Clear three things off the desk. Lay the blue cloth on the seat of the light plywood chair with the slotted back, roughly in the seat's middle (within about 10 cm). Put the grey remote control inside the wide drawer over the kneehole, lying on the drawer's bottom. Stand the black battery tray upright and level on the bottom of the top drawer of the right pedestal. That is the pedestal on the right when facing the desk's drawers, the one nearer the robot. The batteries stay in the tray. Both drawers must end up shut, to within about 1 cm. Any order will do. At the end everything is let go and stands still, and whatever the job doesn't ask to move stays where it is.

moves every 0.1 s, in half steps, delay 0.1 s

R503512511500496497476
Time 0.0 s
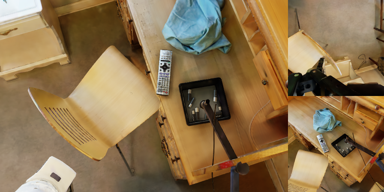C575 R437707245474596510405477478088e522653140

R510524522500492494476
R517544542498484490478
R523558561499478486488
R526564574499476486500
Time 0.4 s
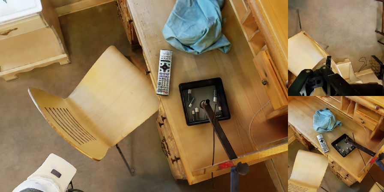C575 R438712247477597508406480473063e521651143

R525568581499474486500
R526570582499472486500
R525568584500472484500
R518548567501478487500
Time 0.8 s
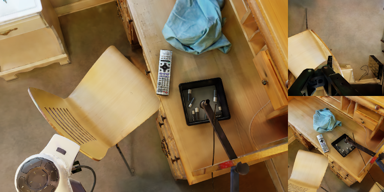C575 R442723257483598504409486462064e517647152

R517546568501478487500
R519546573501476487500
R522554581500472484500
R518544570501478487500
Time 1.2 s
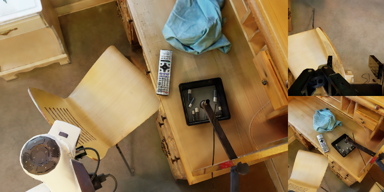C575 R445731264489599501412491452064e513644161

R517548574501476487500
R517550577501476487500
R522556584500472484500
R517546571499478489500
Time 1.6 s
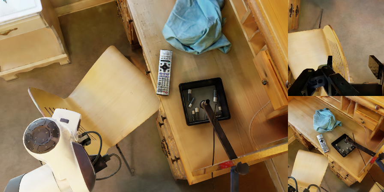C575 R449740272496600500418497443064e509642171

R517550574499478489500
R520552577501476487500
R523558582500472484500
R517546571501478487500
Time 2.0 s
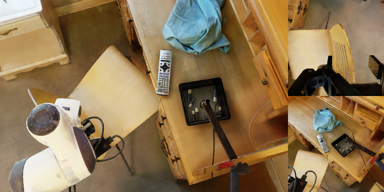C575 R452748280503600498425501434064e505642182

R517550574499478489500
R519552578501476487500
R523558585499472486500
R519548573499478489500
